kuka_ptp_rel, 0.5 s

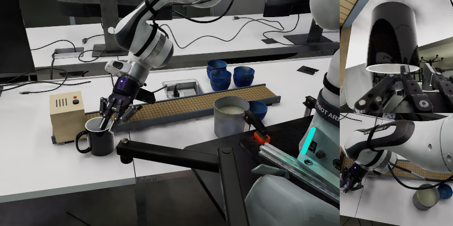R joints -6 72 37 -93 18 133 -127, 434 414 98, -52 61 -60, -77 -63 3, 29. Camera -384 528 667, 79 -30 -54, -36 -93 0

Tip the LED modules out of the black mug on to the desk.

PTP_REL {A1 -0.09, A2 0.11, A3 0.05, A4 -0.04, A5 0.29, A6 0.18, A7 -0.42}
GRIP(30.0)
